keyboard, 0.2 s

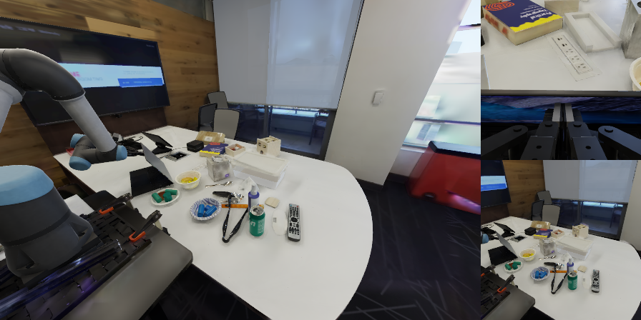R -625 401 899, 73 49 48, 56 -1 -83, 1. Camera 592, -1 46 89, 100 3 0

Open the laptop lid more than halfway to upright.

> d2 r1 w1 x1
